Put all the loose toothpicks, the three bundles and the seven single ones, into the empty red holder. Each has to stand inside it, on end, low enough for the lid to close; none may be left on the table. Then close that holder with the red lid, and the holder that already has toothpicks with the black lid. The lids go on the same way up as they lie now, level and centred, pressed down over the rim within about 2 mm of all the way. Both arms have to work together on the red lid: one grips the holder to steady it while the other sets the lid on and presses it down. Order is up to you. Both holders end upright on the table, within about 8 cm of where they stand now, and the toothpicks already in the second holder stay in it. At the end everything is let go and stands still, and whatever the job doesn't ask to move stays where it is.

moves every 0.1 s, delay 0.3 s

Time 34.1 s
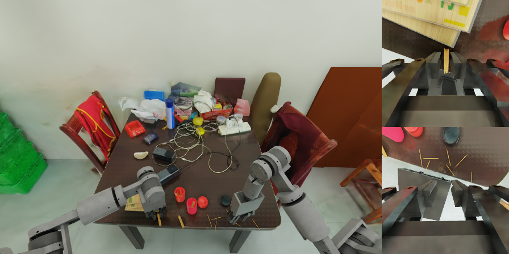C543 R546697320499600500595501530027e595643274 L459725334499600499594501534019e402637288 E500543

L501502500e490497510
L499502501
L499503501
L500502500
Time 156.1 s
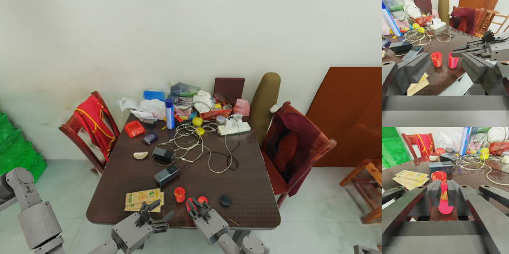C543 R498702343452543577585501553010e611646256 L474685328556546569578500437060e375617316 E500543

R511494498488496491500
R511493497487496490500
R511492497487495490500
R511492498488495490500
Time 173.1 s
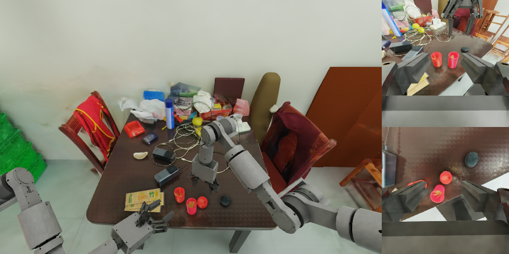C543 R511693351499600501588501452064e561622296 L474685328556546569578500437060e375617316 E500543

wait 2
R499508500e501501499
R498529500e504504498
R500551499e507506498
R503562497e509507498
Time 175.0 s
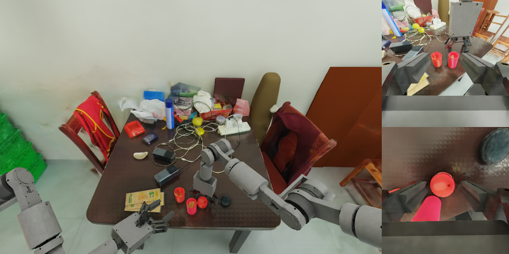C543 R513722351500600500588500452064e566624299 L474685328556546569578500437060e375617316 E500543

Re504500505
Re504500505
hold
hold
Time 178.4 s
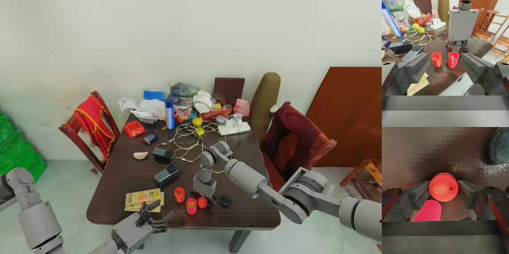C543 R513726351500600500588500452050e568623302 L474685328556546569578500437060e375617316 E500543

R500500500500500500505
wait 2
R500492500
R500485500
R500478499
R499474499
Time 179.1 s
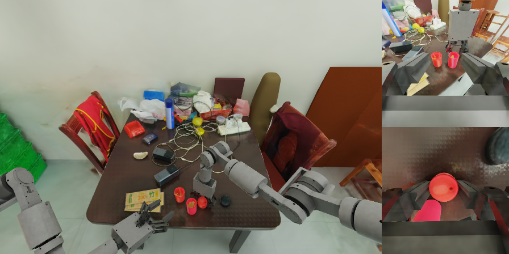C543 R513726350500600500588500452050e568623302 L474685328556546569578500437060e375617316 E500543

R498472500
R499471500
R497472499e504497508
R495474497e502495509
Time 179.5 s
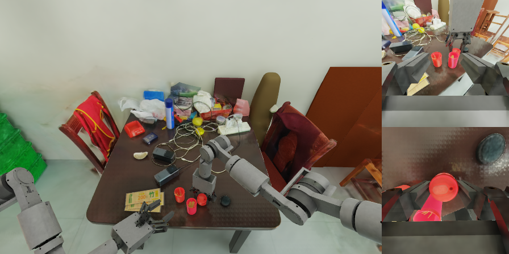C543 R512716350499600500588500453050e569624302 L474685328556546569578500437060e375617316 E500543

R489480495
R484485491
R481486489
R480487490
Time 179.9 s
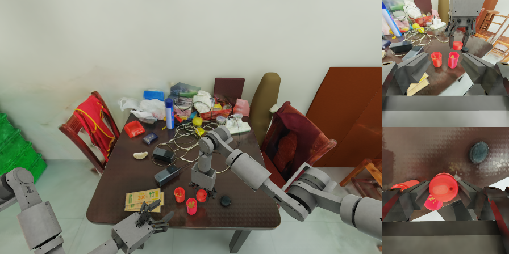C543 R510704349500600500588500452050e569622303 L474685328556546569578500437060e375617316 E500543

R481487490
R481487489e489490504
R489492494e495493505
R497498499
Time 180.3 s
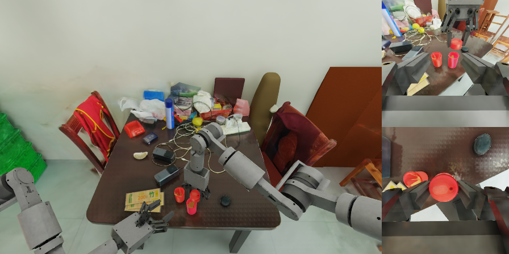C543 R502698344499600500588501452050e564620303 L474685328556546569578500437060e375617316 E500543

hold
hold
L504505502
L507509503
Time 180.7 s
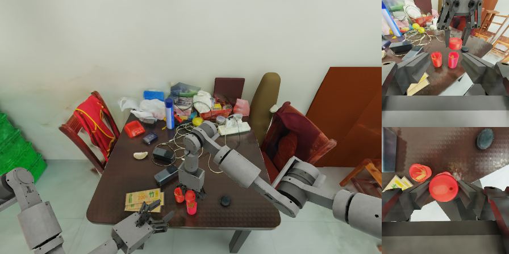C543 R499696343499600500588501452050e562618304 L474685328556546569578500437060e375617316 E500543

L508510504
L508511504
L508510504
L507508502
L507508502e501503497
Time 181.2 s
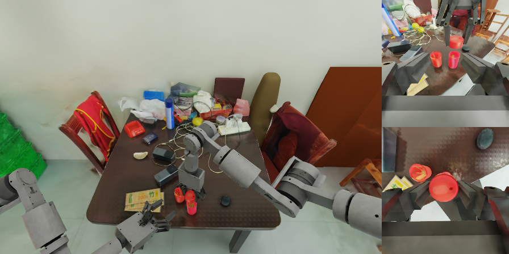C543 R499696343499600500588501452050e562618304 L476689330556545569577501437060e377618315 E500543

L507510503e501503497
L507511503
L508511504
L509511504
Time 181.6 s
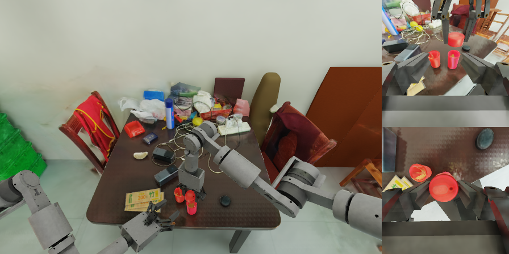C543 R499696343499600500588501452050e562618304 L479693332556545569578501437060e379619315 E500543

L507508502
L506508502
L507510503
L508510504
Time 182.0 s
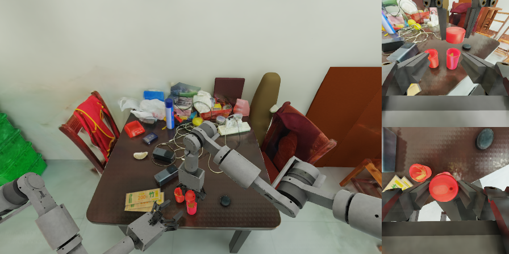C543 R499696343499600500588501452050e562618304 L482697333556545569577501437060e382620314 E500543

L509510504
L508511504
L506508503
L507508503
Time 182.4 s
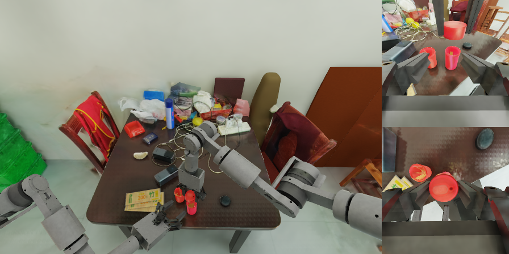C543 R499696343499600500588501452050e562618304 L486701335556545569577501437060e386622313 E500543

L508510503
L507510503
L507509503
L506509503499501500500
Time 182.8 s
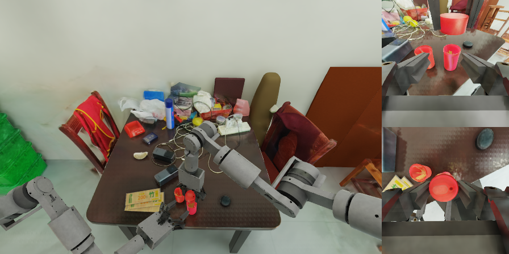C543 R499696343499600500588501452050e562618304 L489705337556545569577501437060e389623312 E500543

L506508502
L505505502
L504505501
L504506502
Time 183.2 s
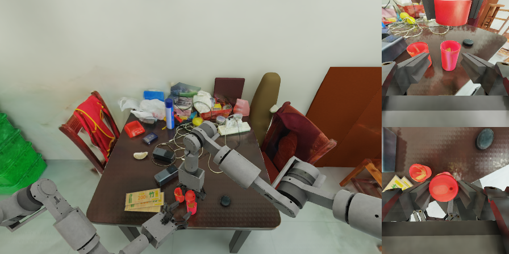C543 R499696343499600500588501452050e562618304 L491709338557546569577500436060e392623311 E500543

L504505502
L503504501
L503504501
L503504501
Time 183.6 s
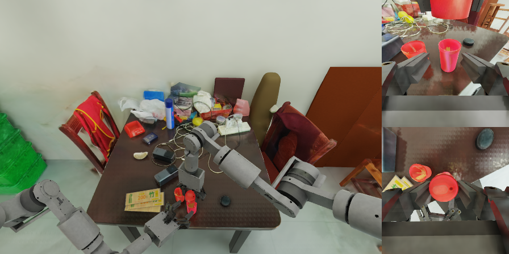C543 R499696343499600500588501452050e562618304 L494711339557546569577500436060e394624310 E500543

L503504501
L502504501
L502503500
L502502500
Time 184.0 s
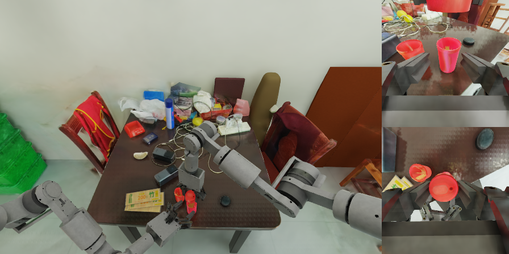C543 R499696343499600500588501452050e562618304 L495713340557546569577500436060e396624309 E500543

L502502500
L502503501
L502503501
L502502500
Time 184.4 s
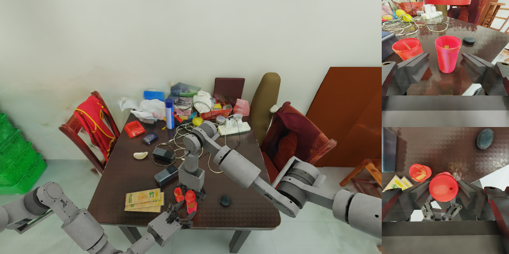C543 R499696343499600500588501452050e562618304 L496714341557546569577500436060e397625309 E500543

L501502500
L501503500
L502503501
L502502501
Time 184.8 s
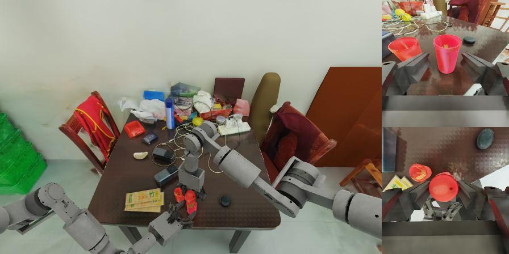C543 R499696343499600500588501452050e562618304 L496715341557546569577500436060e398625308 E500543

L502502500
hold
hold
hold
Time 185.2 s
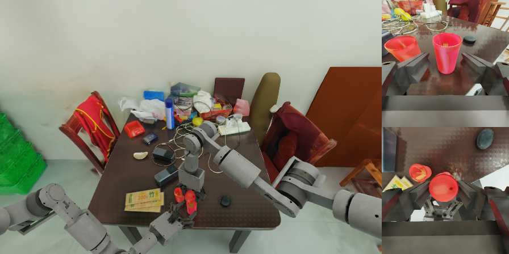C543 R499696343499600500588501452050e562618304 L497716341557546569577500436060e398625308 E500543

hold
R500504500 L500501500
R500507500500501500500 L500502500501499500500
R500508500 L501502500
R500507500 L501502499
R500506500 L501502500
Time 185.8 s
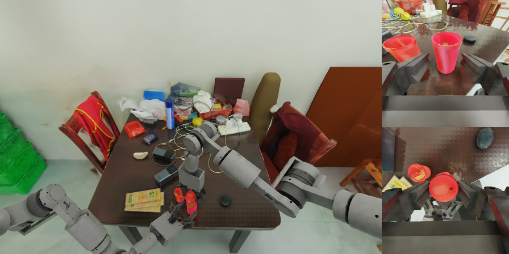C543 R499697343499600500588500452050e562618304 L497717341557546569577500436060e399626307 E500543

R500506500
R500504500e503498506 L501501500
R500504500e503498506 L501501501
R500504501 L501501501
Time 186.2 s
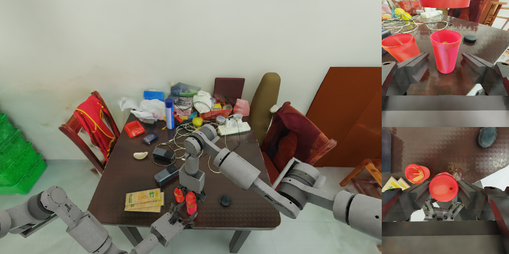C543 R499700343499600500587500451050e563619303 L498718341556545569577501437060e400626306 E500543

R500504500 L501502501
R500504500 L502501502
R500503500 L502501502
R500503500 L501501501
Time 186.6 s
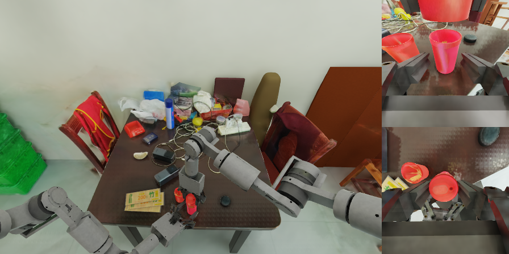C543 R499702342500600500588500452050e563619304 L498718342556545569578501437060e400626306 E500543

R500503500 L501501501
R500503500 L501501502
R500503500e501497505 L501501502
R500503500e501497506
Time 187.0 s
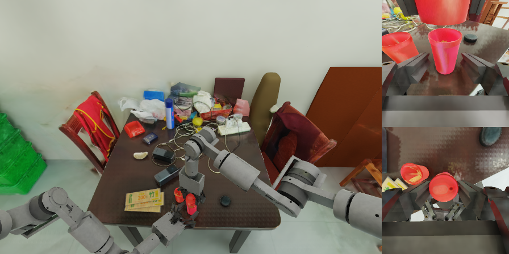C543 R499703343499600500587500451050e563619304 L499719342556545569577501437060e401627306 E500543

R500503501 L501501501
R500503500 L501501501
R500503500 L502501502
R500502500 L501501502
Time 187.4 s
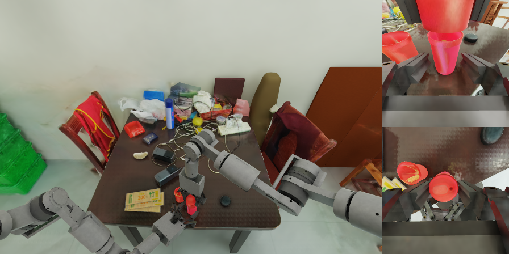C543 R499705342500600500588500452050e564619305 L499719343556545569578501437060e402627306 E500543

hold
hold
hold
hold
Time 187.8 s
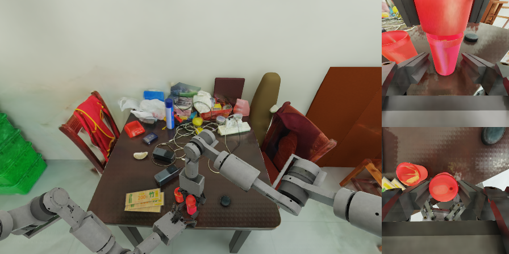C543 R499705343500600500588500452050e564619305 L499720343556545569578501437060e402627305 E500543

L500500500500500500495
L500500500500500500495
L500500499500500500494
L500500500500499500494
L500500500500500500494
L500500500500500500494
L500500500500500500494
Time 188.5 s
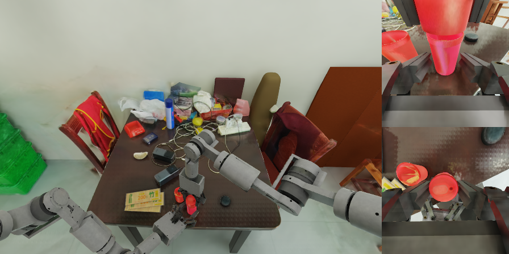C543 R499705343500600500588500452050e564619305 L500720343556545569578500437054e402627305 E500543

L500500500500500500494
L500500500500500500495
L500500500500500500495
L500500500500500500507
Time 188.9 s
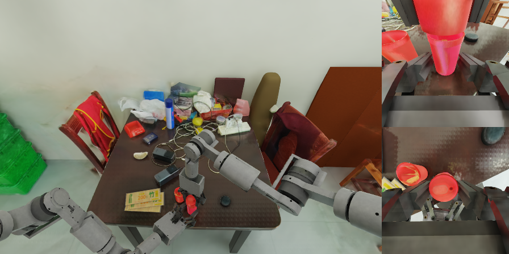C543 R499705343500600500588500452050e564619305 L500720343556545569578500437048e402627305 E500543

hold
hold
hold
R499500498504500497500
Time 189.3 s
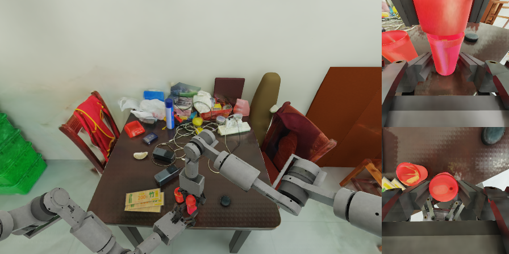C543 R499705343500600500588500452050e564619305 L500720343556545569578500437048e402627305 E500543

R499500496508500494500
R498500494509500495500
R499501496510500494500
R500503498511500493500
R499502499507499496500
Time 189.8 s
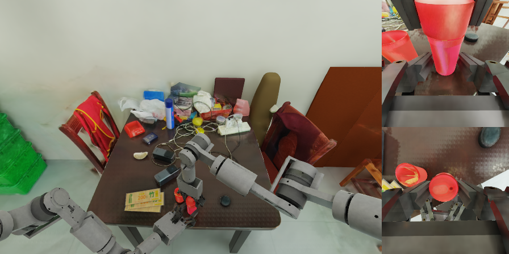C543 R499706342505600508587500451050e562619302 L500720343556545569578500437048e402627305 E500543

R499502500
R501502502e503498506
R502501503e504498508
R501500503
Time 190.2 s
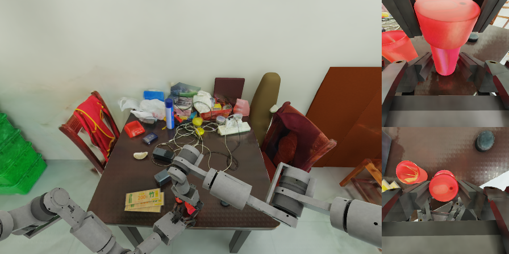C543 R499706341511597519587500451050e559620298 L500720343556545569578500437048e402627305 E500543

R501500502
R502500503
R501500502
R500500501497500502500
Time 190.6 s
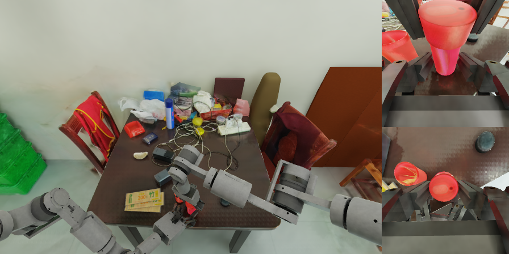C543 R499707341512597519587499452050e560620299 L500720343556545569578500437048e402627305 E500543

R501501501494500503500
R501502502494501504500
R500502501494501504500
R500502500493500504500
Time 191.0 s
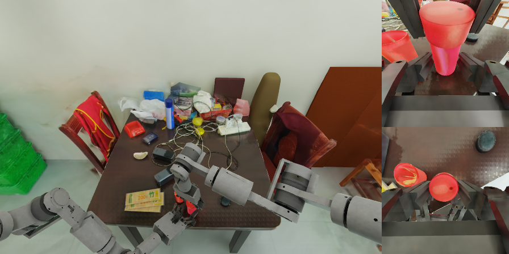C543 R500707342510598516588499452050e561620301 L500720343556545569578500437048e402627305 E500543

R500502499493500504500
R500503500493500504500
R500503500494500504500
R500501500497501502500
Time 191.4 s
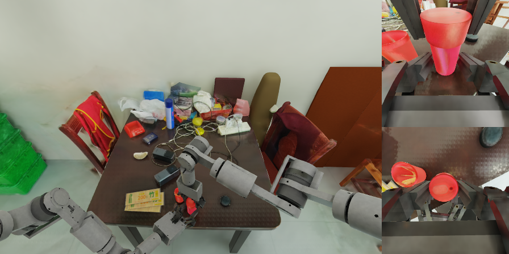C543 R500708342504600506587500452050e563619304 L500720343556545569578500437048e402627305 E500543

hold
hold
hold
hold
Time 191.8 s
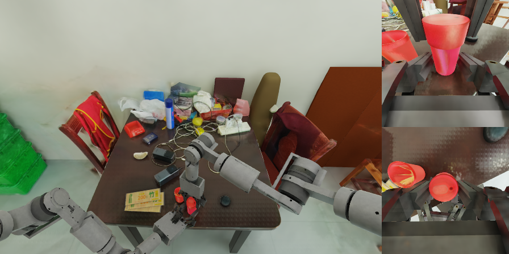C543 R500709342500600500587500451050e565619306 L500720343556545569578500437048e402627305 E500543

R500502500
R500503500
R500503500
R500504500500499501500
R500502500
R500502500
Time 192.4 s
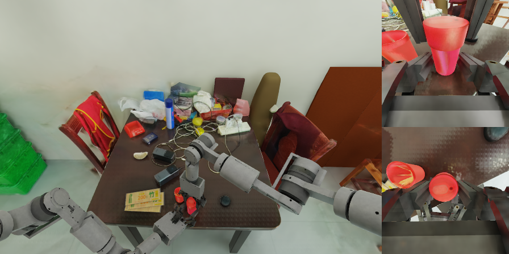C543 R500710342500600499587500451050e565619306 L500720343556545569578500437048e402627305 E500543

R500503500
R500503499
R500503499
R500502500
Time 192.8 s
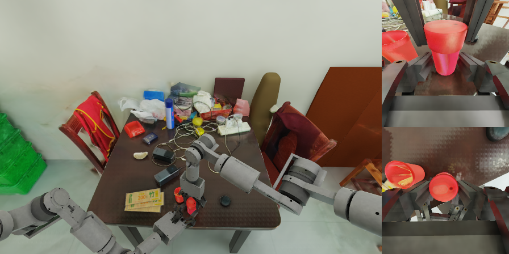C543 R500711342499600500588501452050e565619305 L500720343556545569578500437048e402627305 E500543

R500502500
R500503500
R500504500
R500500500
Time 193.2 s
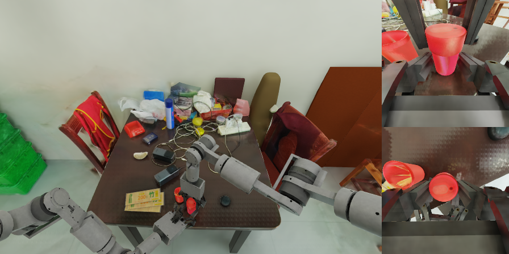C543 R500712342499600500587501451050e565619305 L500720343556545569578500437048e402627305 E500543

R500500500
hold
R500500500
R500499500
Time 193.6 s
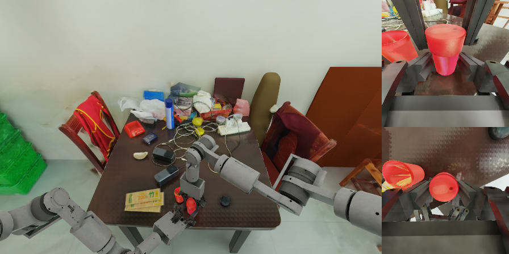C543 R499712342499600500588501452050e565619305 L500720343556545569578500437048e402627305 E500543

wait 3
R500500499500500500517 L500500500500500500514
R500500499500500500517 L500500500500500500514
R501500500500500500513 L500499500500500500510
hold
hold
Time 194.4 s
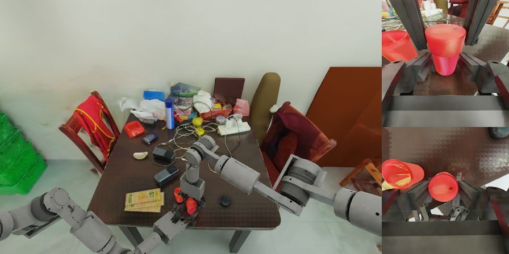C543 R500712342499600500588501452063e565620305 L500720343556545569578500437058e402627305 E500543

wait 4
R500493500 L496496495
R500487500 L492492491
R499485500 L491491491
R500485500 L491490491
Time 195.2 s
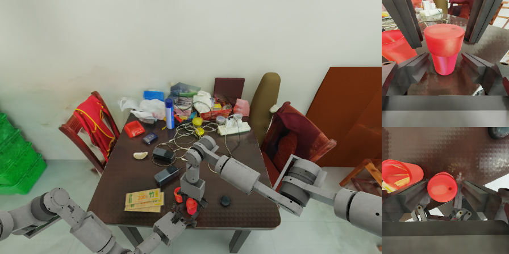C543 R500712342499600500588501452065e565620305 L500719342556546569578500437060e402627305 E500543

R503490502501495500500 L491490492
R506494502502490500500 L492491494
R508495502503489500500 L492492494
R507497502503490500500 L492491495
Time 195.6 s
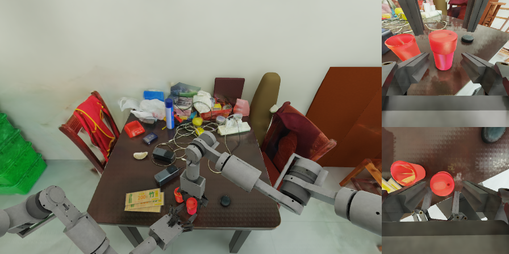C543 R500707342499600500588501453065e567620306 L496715338556546569577500437060e398626307 E500543

R505497501502492500500 L492490496
R506497501502492500500 L492489497
R505497502502492500500 L492489496
R504498501501495500500 L493493498
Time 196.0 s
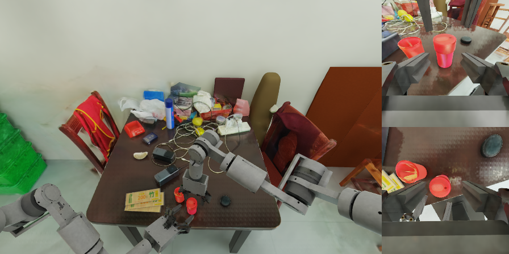C543 R503704343499600504595503467065e571622306 L493712335556546569578500437060e394626308 E500543

R504497501502495501500 L494493498
R504497501502493501500 L493490497
R505498501502493500500e510500506 L492489497
R505497502502493500500 L491489497
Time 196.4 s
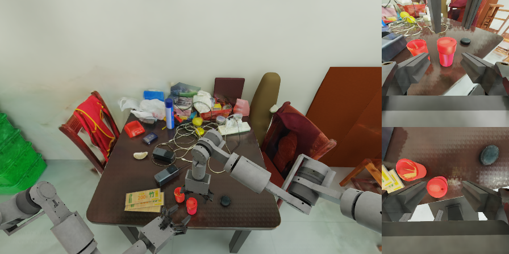C543 R505703344498600506597504478065e574623307 L490708333556546569578500437060e391625309 E500543

R505498502501493500500 L492490498
R505497502502494500500 L492490498
R505497501502493500500 L492490498
R505497501502493500500 L492489497
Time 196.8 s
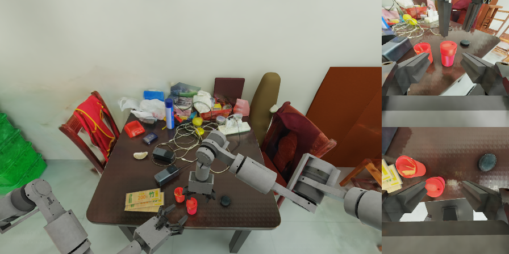C543 R507702344496600509599505489065e579624308 L487704332556546569578500437060e387623311 E500543

R505497501502493500500 L491489497
R504498501502493500500 L492490498
R504498502502494500500 L492490498
R505497502502494500500 L492490497
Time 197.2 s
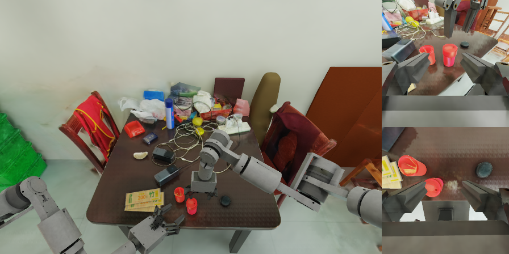C543 R508700345495599511600505499065e582625309 L483699330556546569578500437060e384622312 E500543

R505497501501493500500 L492490497
R505497501501493500500 L492489497
R504497502502493500500 L492490498
R504498502502493500500 L492490497
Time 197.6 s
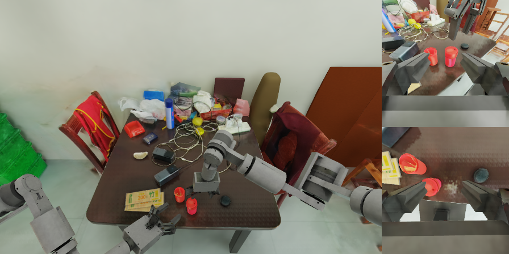C543 R510699346494599514599505510065e586625310 L480694329556546569578499437060e380621313 E500543

R505498501502493500500 L492490497e487500497
R505497501502494500500 L492491498e486500496
R504497501501495500500 L492492497
R504498501501494500500 L493492497
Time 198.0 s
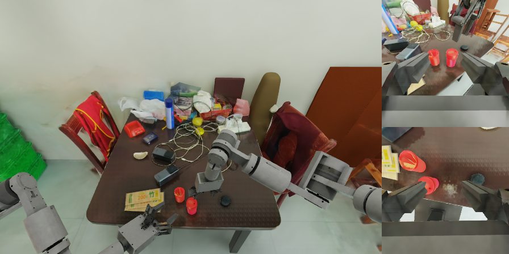C543 R513698346492598516597504522065e590626312 L476689328556545569578500437060e376620313 E500543

R503499501501495500500 L494493498
R504497502502494501500e509503498 L497497499
R505496502503491501500e512503498
R507497501503491500500
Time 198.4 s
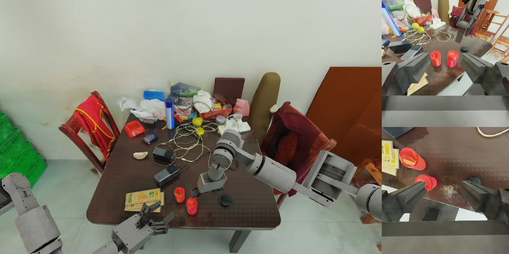C543 R514697346491598516595504530065e593626312 L474686327556546569578500437060e372619313 E500543

R506497501502493500500 Le494503495
R505497502501494500500 Le493503494
R504497502502493500500
R503497501502494500500
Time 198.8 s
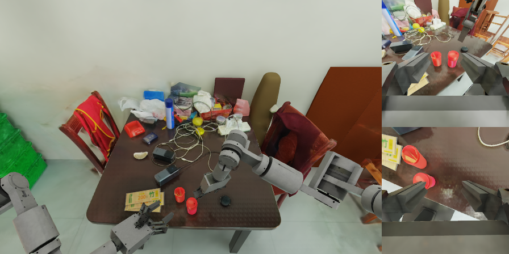C543 R517696347488597519591503542065e598627312 L474685327556546569578500437060e371619313 E500543

R504498501501495500500
R503498501501495500500
R503498501501496500500
R502499500501497500500
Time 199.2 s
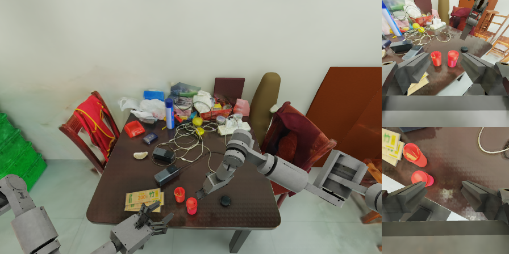C543 R518695348486597520587502550065e601626313 L473685326556546569578500437060e370620312 E500543

R502499501501497500500 Le494503494
R502498501501496501500 Le493503493
R503498501501496501500
R503499500501496500500
